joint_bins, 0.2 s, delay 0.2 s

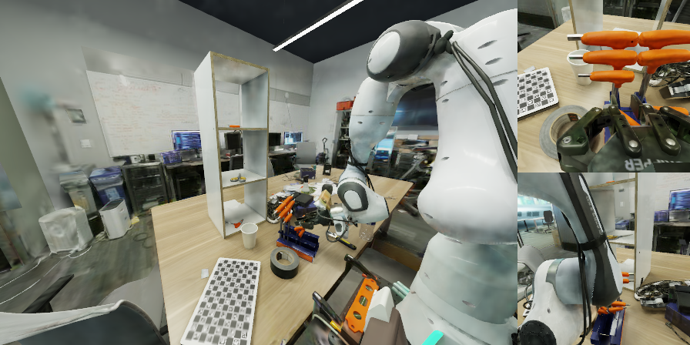R joints -21 16 -3 -157 132 123 4, 448 -60 176, 82 31 -49, 36 -93 1, 28. Camera 49 459 597, 78 -56 -27, -58 -81 0

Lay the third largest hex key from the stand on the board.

130 133 129 133 131 128 127 81
